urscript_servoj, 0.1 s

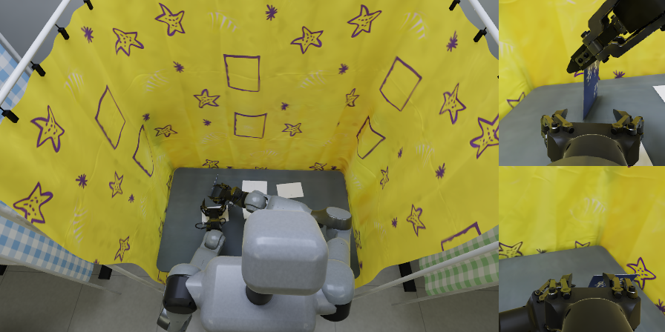R joints -8 71 -57 83 49 -20 2, 519 241 142, 39 75 -53, 92 -37 15, 60. L joints 71 -75 -14 -90 -10 9 -26, 523 247 38, 92 18 -35, 13 -98 -17, 89. Camera -106 15 1444, 52 2 -86, 4 -100 -1
servoj([-0.1391, 1.2379, -0.9949, 1.4479, 0.8606, -0.3509, 0.0389]) # right
rq_move(83) # right
servoj([1.2464, -1.3012, -0.2491, -1.5621, -0.1689, 0.1640, -0.4511]) # left
rq_move(0) # left

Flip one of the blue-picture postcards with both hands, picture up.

servoj([-0.1392, 1.2387, -0.9967, 1.4481, 0.8618, -0.3556, 0.0384]) # right
rq_move(84) # right
servoj([1.2420, -1.2999, -0.2515, -1.5696, -0.1690, 0.1591, -0.4540]) # left
